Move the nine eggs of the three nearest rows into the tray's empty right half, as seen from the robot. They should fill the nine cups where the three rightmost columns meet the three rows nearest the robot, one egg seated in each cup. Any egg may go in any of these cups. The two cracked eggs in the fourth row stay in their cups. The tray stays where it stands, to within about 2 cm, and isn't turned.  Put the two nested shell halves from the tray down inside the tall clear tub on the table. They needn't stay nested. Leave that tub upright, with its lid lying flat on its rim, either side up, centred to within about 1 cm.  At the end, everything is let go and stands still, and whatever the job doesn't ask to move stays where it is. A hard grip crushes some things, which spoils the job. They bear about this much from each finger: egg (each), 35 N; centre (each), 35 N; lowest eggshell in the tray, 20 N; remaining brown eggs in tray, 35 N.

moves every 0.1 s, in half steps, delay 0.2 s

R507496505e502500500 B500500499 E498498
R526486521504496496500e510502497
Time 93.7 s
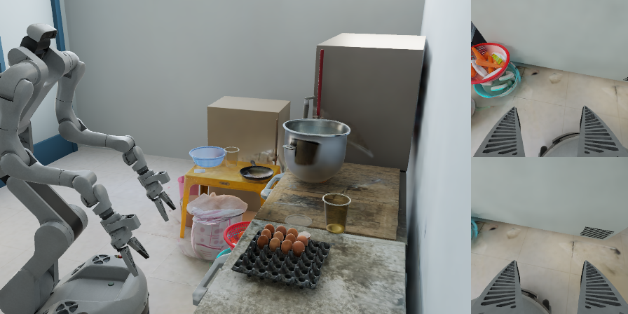C519 R409757646549587492486498401119e294650674 L422757758549587491488496401119e307650786 E500530

R557472546507492491500e519504492
R586454565509490489500e533504488
R608436583508486485500e545504485
R618422600510482483500e552504480
R623408613512480483500e562502475
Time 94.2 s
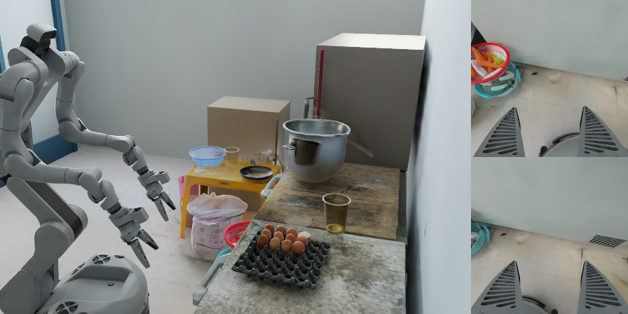C519 R421750658554584499492504400119e299651672 L422757758549587491488496401119e307650786 E500530

R622394623510476483500e571500472
R613384634510472483500e577496469
R600380640508470485500e583492465
R584382638506468485500e588486460
R565386630503466488500e590478456
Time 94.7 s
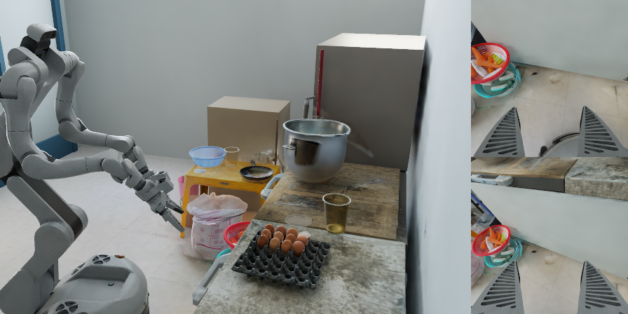C519 R448726693563575522515516402119e314650666 L422757758549587491488496401119e307650786 E500530

R543396616499466492500e593470453
R523410598495466494500e595462449
R506428574490466497500e593454445
R493448545484468502500e590446444
R485464514480472504500e588438440
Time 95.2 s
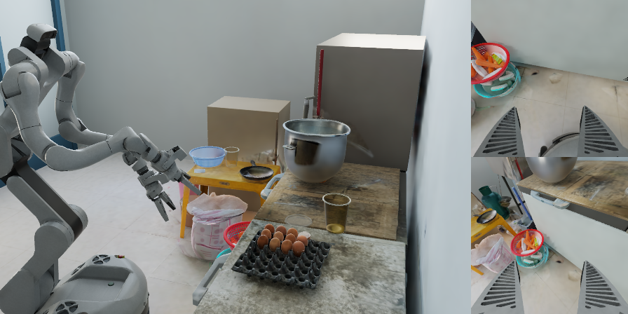C519 R455702728556571543546517413119e336644655 L421757758549587491488496401119e307650786 E500530

R482478482477478507500e582430437
R482488448475482509500e575422435
R485492417473488511500e567416436
R486496391469494513500e559410435
R488490371469498513500e551404438
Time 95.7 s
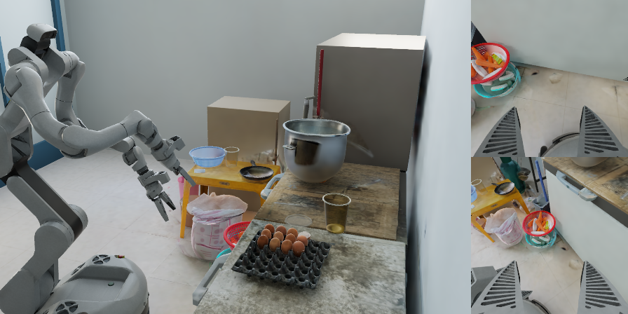C519 R444699730538582542564509424119e355628641 L421757758549587491488496401119e307650786 E500530

R492480354471504513500e539402437
R491474344473510515500e529402438
R491464342475514515500e520402443
R489454344477518515500e510406447
R485448351479520514500e503410451
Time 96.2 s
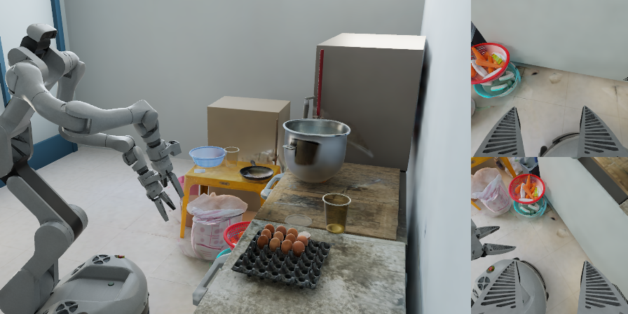C519 R434699698522595520563502422119e365606626 L421757758549587491488496401119e307650786 E500530

R483444363483522514500e495414454
R480442377487522511500e487422457
R480440392491522509500e481430460
R476442408495522509500e480436464
R477446424497520508500e479444470
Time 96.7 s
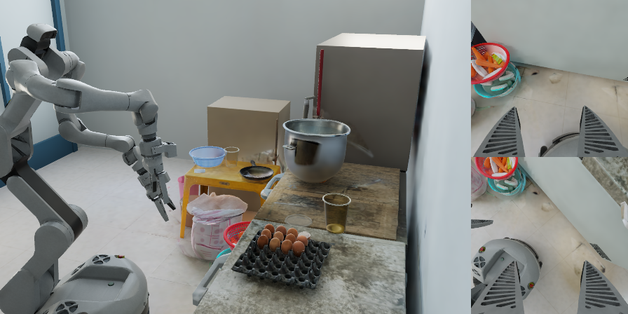C519 R426689665509600503548498412119e365586614 L421757758549587491488496401119e307650786 E500530

R481452440497518506500e481454478
R482458450499516506500e482462482
R486466463500512504500e484470484
R491474473500510502500e487480489
R494484485500506502500e493488493
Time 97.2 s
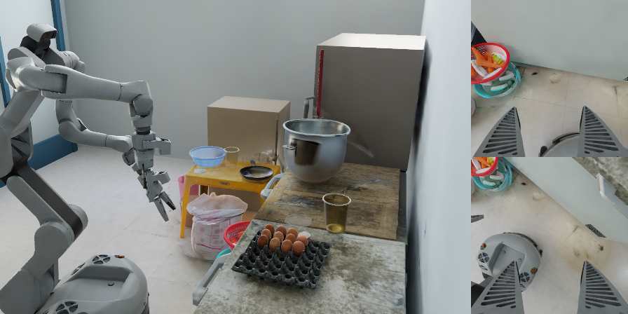C519 R419679649501600500534500406119e360574608 L421757758549587491488496401119e307650786 E500530

R497492492e498494498
R500498496
hold
hold
hold
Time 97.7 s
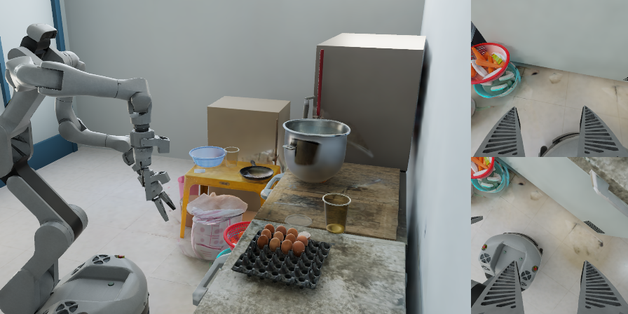C519 R418676647500600500530500405119e358572606 L421757758549587491488496401119e305650787 E500530

L466502506500500504500e478496504
L395506514501500510500e429486514
L335504520502500516500e390474522
L349504517502500516500e404472521
L419502509501500510500e453484511
L474502503
L496500500
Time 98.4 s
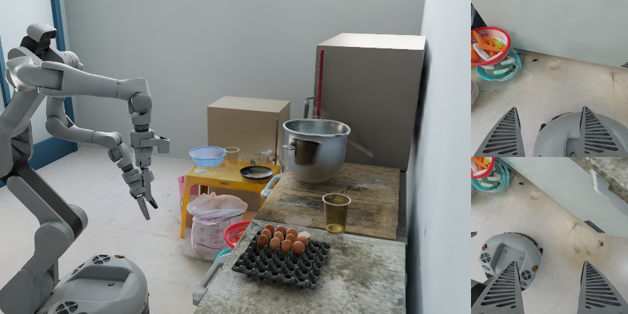C519 R418676646500600500530500405119e358572606 L397757761541591491488496401119e291647790 E500530

L496500498
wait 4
R498500500500500500460
R498500500500500500460
R498500500500500500460
R498500500500500500472e498488498
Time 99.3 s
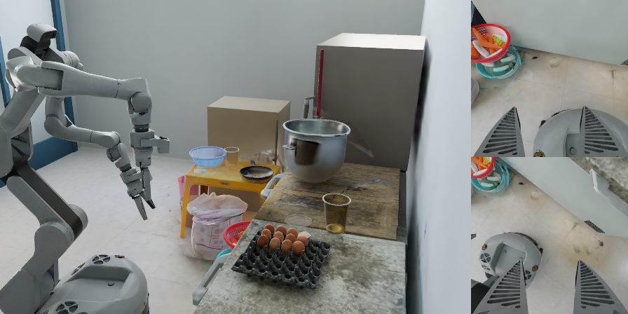C519 R418676646500600500530500405087e358572606 L395757761540591491488496401119e290646790 E500530

R500500500500500500481e498488498
R508494503
hold
hold
hold
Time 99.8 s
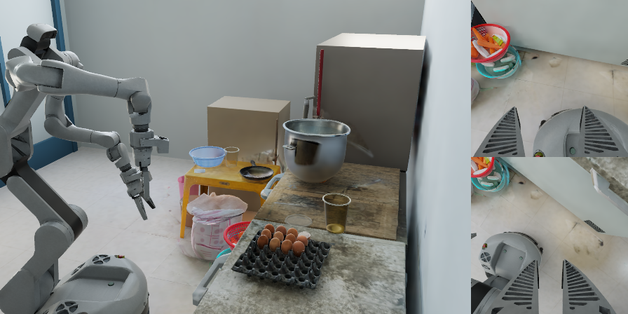C519 R417676646499600500530500405046e358571606 L395757761540591491488496401119e290646790 E500530

hold
B505499500
B510498501
B514497501
B518496501
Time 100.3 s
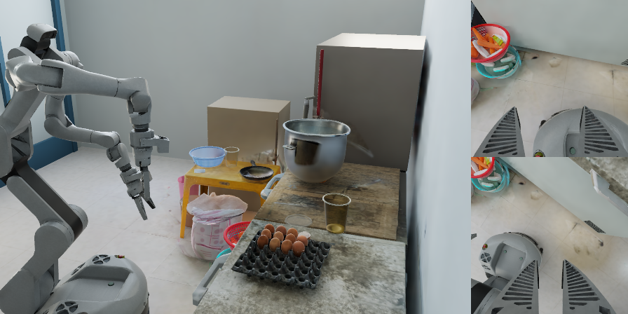C519 R417676647500600500530500405046e359571606 L395757761540591491488496401119e290646790 E500530

B520495501
B521494501
B522494501
B522494501
B522494501
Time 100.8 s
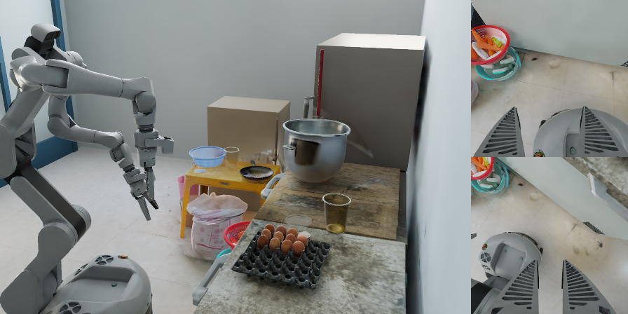C519 R422676645500600500530500405046e363570605 L400757760540591491488496401119e295646789 E500530

B521494501
B521494501
B521494501
B521494501
B522494501
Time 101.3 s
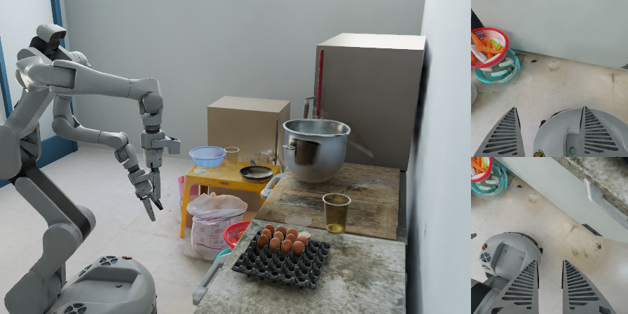C519 R428676643500600500530500405046e369570603 L406757758540591491488496401119e301646786 E500530

B522494501
B522494501
B522495501
B522495501
B521495501
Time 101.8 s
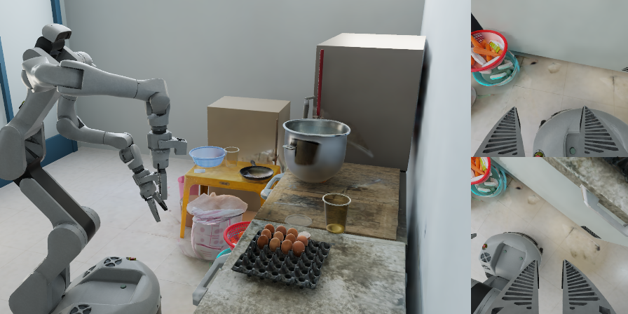C519 R435676641500600500531500405046e376570601 L412757756540591492488496401119e306646784 E500530

B521494501
B521494502
B521494502
B522494501
B522494501
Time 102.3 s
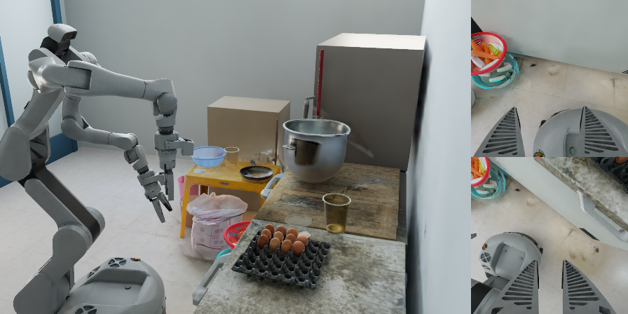C519 R441676640500600500531500405046e382570599 L418757754540591492489496401119e312646783 E500530

B522494501
B522494501
B521494501
B521494502
B521495502
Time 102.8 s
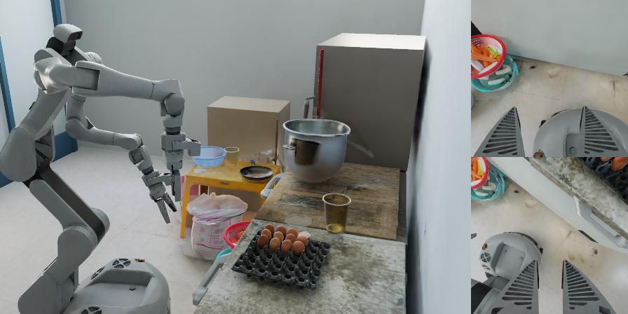C519 R447676638500600500531500405046e389570597 L424757753540591492489496401119e318646780 E500530

B521495501
B522495501
B522494501
B522494501
B522494501
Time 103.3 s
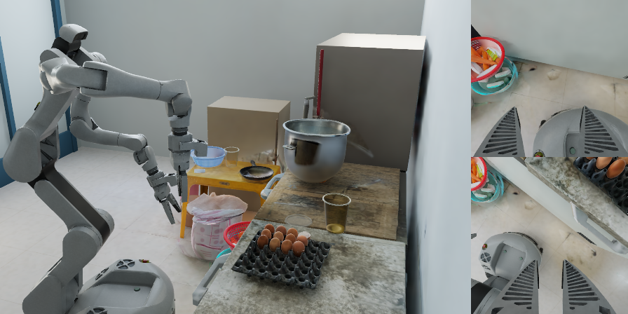C519 R453676637500600500531500405046e395570596 L430757751540591492489496401119e324646779 E500530

B522494501
B521494502
B521494502
B521494501
B521494501
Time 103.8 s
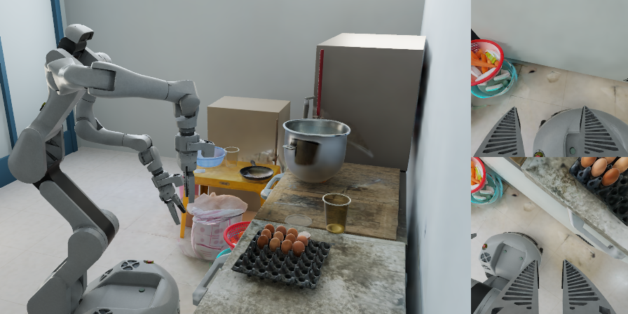C519 R460676635500600500532500405046e401570594 L436757749540591492490496401119e330646777 E500530

B522494501
B522495501
B522495501
B522495501
B521494502
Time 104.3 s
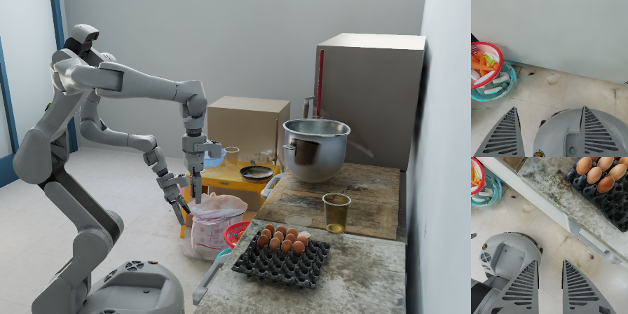C519 R465676634500600500532500405046e407570592 L441757748540591492490496401119e335646775 E500530

B521494502
B521494502
B521494501
B522494501
B522494501
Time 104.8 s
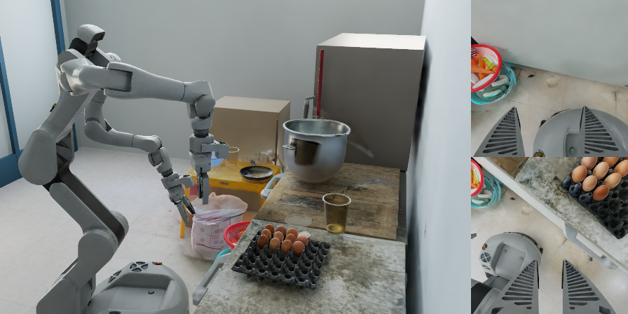C519 R472676632500600500532500405046e414570590 L448757746540591492490496401119e342646773 E500530

B522494501
B522494501
B521494501
B521494501
B521495501
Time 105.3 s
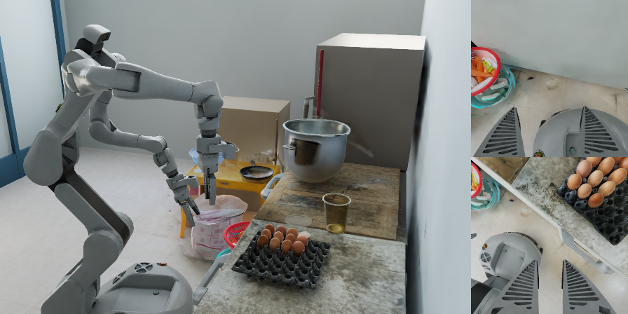C519 R479676630500600500532500405046e421570589 L454757744540591492490496401119e348646771 E500530

B521495502
B522495502
B522494502
B522494501
B522494501
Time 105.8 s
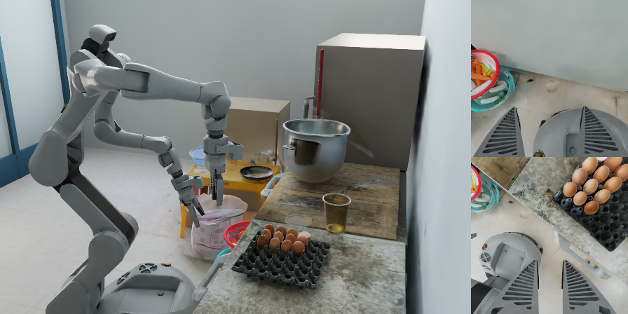C519 R485676629500600500533500405046e427570587 L460757743540591492491496401119e354646769 E500530

B522494501
B521494501
B521494501
B521494501
B521494502
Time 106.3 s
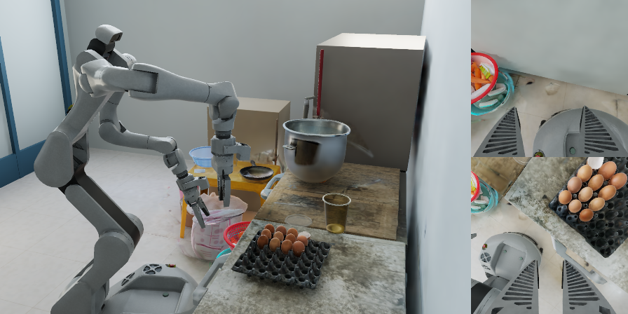C519 R492676627500600500533500406046e434570585 L466757741540591493491496400119e360646767 E500530

B522494502
B522494501
B522494501
B522494501
B521495501
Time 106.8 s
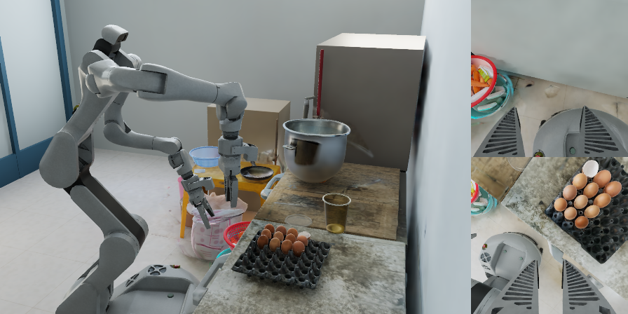C519 R498676626500600500533500406046e440570584 L472757740540591493491496400119e366646765 E500530

B521495501
B521495502
B521494502
B522494501
B522494501
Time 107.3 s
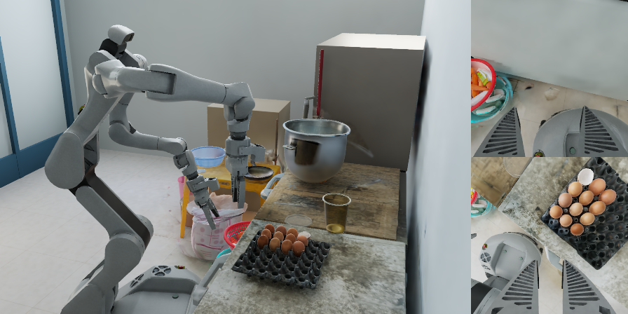C519 R504676625500600500533500406046e447570582 L478757738540591493491496400119e372646764 E500530

B522494501
B522494501
B521494501
B521494501
B521494502
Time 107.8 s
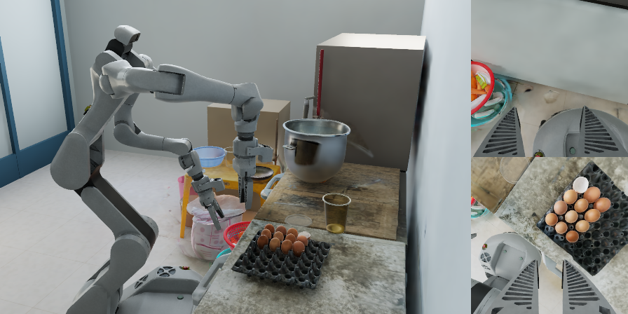C519 R511676623500600500534500406046e453570581 L484757737540591493492496400119e378646762 E500530

B521494502
B522494501
B522494501
B522494501
B517496501
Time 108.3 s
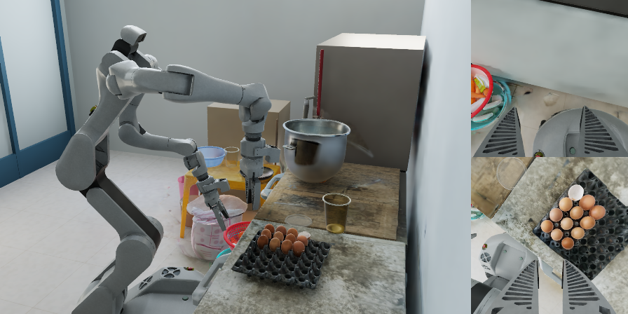C519 R517676622500600500534500406046e459570579 L490757735540591493492496400119e383646760 E500530

B512497501
B507498501
hold
hold
hold
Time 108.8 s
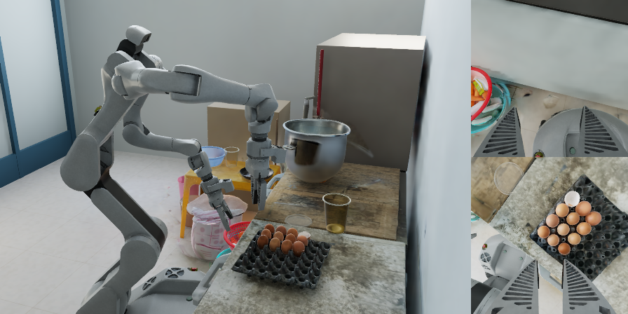C519 R521676621500600500534500406046e464571578 L494757734540591493492496400119e388646759 E500530

hold
R504510496e500502500
R509534485e500508500
R512562473500500498500e502516502
R510580465500496500500e502522502
R507580463500494502500e504524506
R502570466500494502500e504520506
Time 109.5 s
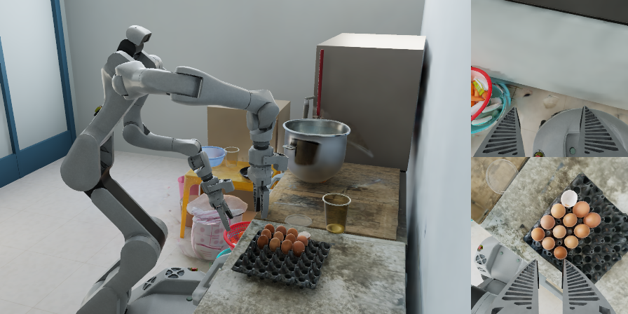C519 R524684617501600500535500406046e465572578 L495757734540591493492496400119e388646759 E500530

R496546478500494502500e500514502
R497520492e500508502
R498508498
R498504500
hold
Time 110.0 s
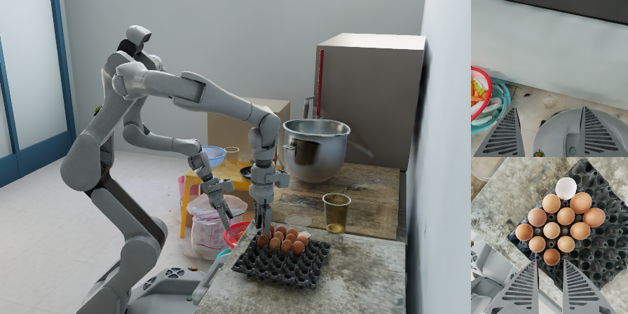C519 R525696611500600500540500408046e465575579 L495757734540591493492496400119e388646759 E500530

hold
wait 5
R502512498
R504522496
R504528496
R502522498
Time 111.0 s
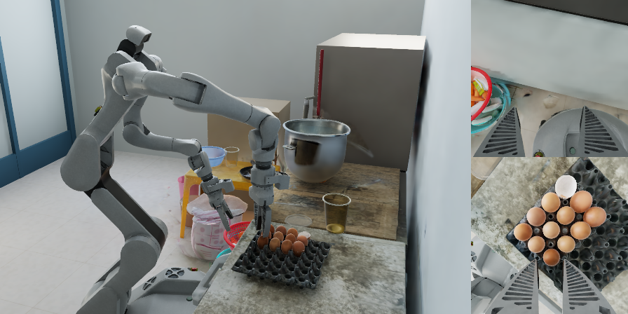C519 R525698610500600500539500408046e465576579 L495757734540591493492496400119e388646759 E500530

R500522500
R500526500e506500506
R498520500e506496506
R504504502
R506502504
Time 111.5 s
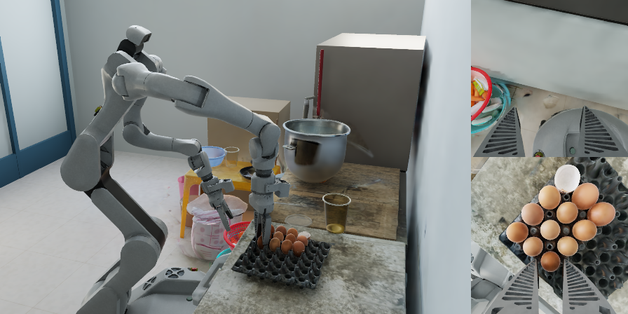C519 R525704610499600500540500408046e466579580 L495757734540591493492496400119e388646759 E500530

R500502500500500500495
R498502498500500500495
R496502498500500500494
R496502498500500500494
R496500498500500502494
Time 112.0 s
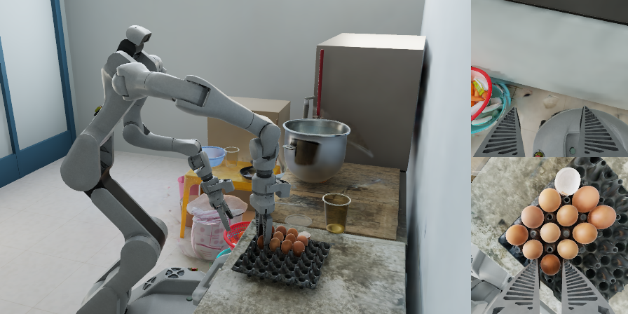C519 R526704610500600500540500408041e467578581 L495757734540591493492496400119e388646759 E500530

R496500496500500502494
R496500498498500500494
R496500498498500500495
hold
hold
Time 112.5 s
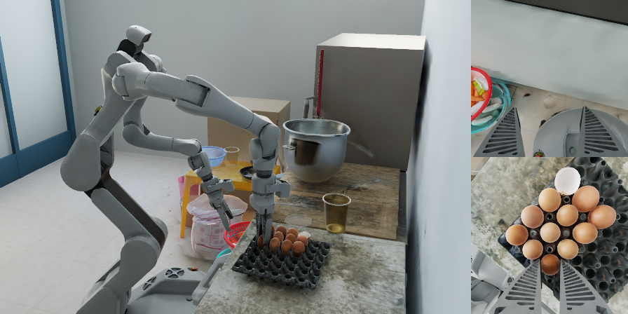C519 R526705610501600500540500408033e467578581 L495757734540591493492496400119e388646759 E500530

R498500498500500502507
hold
hold
hold
R498488498
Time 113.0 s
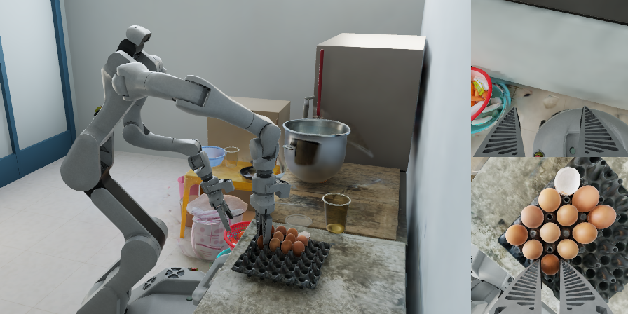C519 R526705610500600500539500408033e467578581 L495757734540591493492496400119e388646759 E500530

R498476498
R502436502
R504402502
R510430501
R514470501e498476496
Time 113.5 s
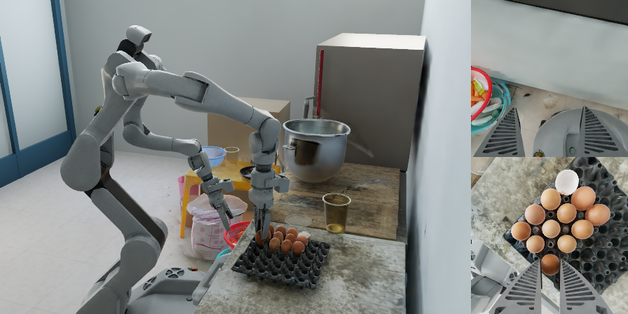C519 R524697610498600499540500408033e466575580 L495757734540591493492496400119e388646759 E500530

R508492503e500486500
R511494507
R509494509
R507496508
R506496506
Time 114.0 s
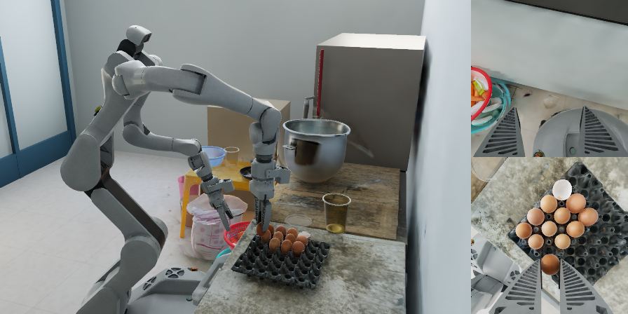C519 R524691609499600499540500408033e466570579 L495757734540591493492496400119e388646759 E500530

R506498504
R504498502
hold
hold
hold
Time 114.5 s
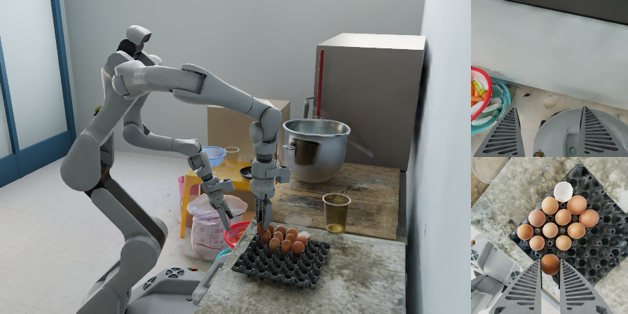C519 R525691610499600500540500408033e465570579 L495757734540591493492496400119e388646759 E500530

hold
R499500484e489498491
R494500442500502498500e472492476
R481502391498502496500e449484457
R465500372e435482450
R456498383e431486454
R454500409504502502500e440492464
R466500446e461498479
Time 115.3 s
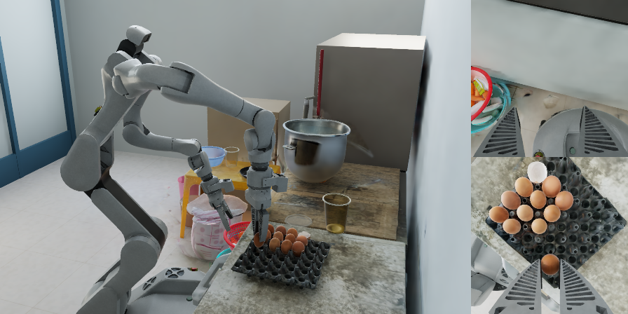C519 R520692589501600498540498408033e457567572 L494757735540591493493496400119e388646759 E500530

R484500477e481500489
R494500496
R496502498
R496502498
R496502498
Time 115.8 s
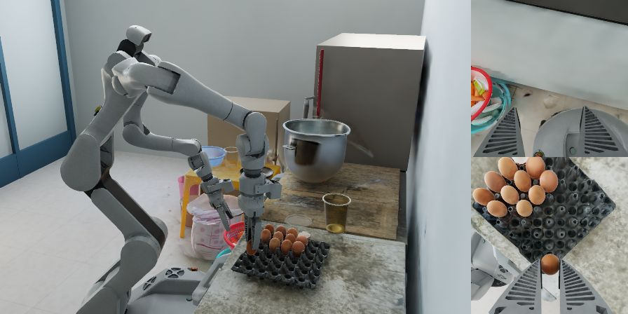C519 R515691580500600500539500408033e449566568 L494757734540591493492496400119e388646759 E500530

R496504496
R496502496
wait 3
R498512500
R496524500
R494522498
R496524498
